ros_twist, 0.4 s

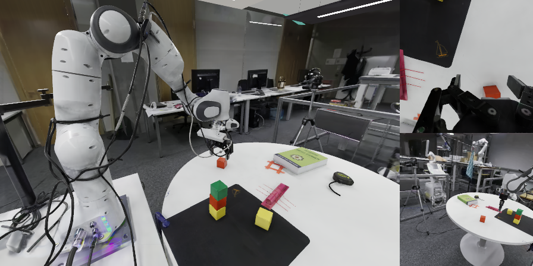R 538 19 144, 0 0 -100, -38 93 0, 86. Camera 113 -578 575, 43 82 -37, 88 -48 -3

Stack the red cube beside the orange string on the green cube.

twist: {linear: {x: 0.142, y: 0.171, z: -0.096}, angular: {x: 0.01, y: 0.01, z: 0.23}}
gripper: {position: 0.087}
